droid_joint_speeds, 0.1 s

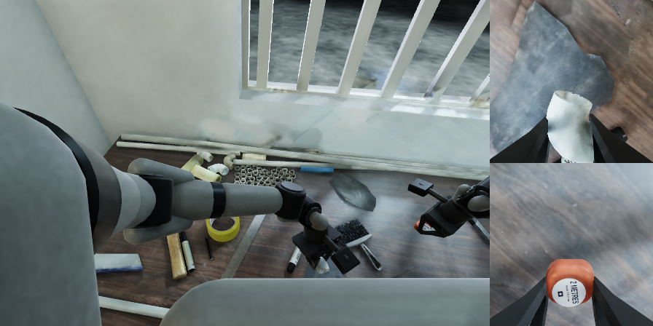R joints 0 77 -14 -104 28 46 -35, 404 -441 77, 15 9 -99, 54 -84 1, 36. L joints -39 9 -82 -81 -27 4 -65, 317 -126 58, -31 -17 -94, -49 87 0, 32. Torso joints 680. Base. Camera 63 60 686, 70 0 -72, 0 -100 0

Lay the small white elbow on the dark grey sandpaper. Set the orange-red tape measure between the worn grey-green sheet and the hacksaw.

[0.02, -0.05, 0.02, 0.12, -0.03, -0.10, -0.04, 1.00, 0.04, -0.10, 0.03, 0.16, -0.10, -0.22, 0.00, 1.00, 0.000, 0.000, 0.000, -0.01]
